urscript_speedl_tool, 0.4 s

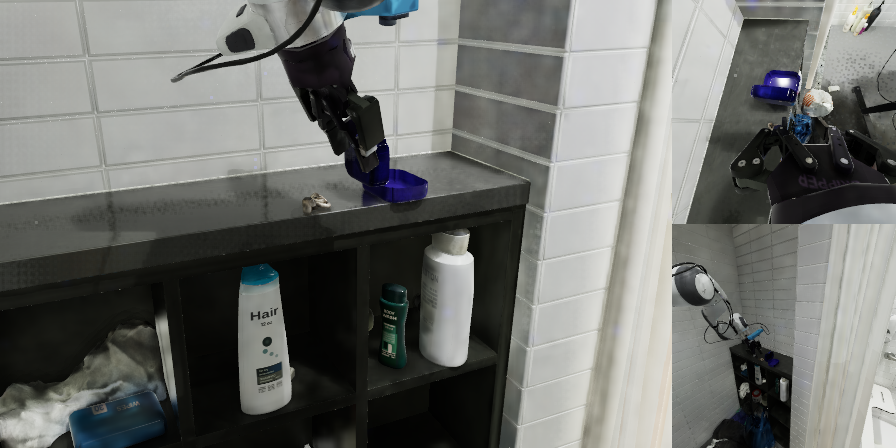R 21 174 693, 31 87 37, 56 15 -82, 55. Camera 545, 0 36 93, 100 1 0

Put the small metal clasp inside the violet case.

speedl(in_tool([-0.017, -0.043, -0.005, -0.26, -0.32, 0.61]), a=5)
rq_move(72)
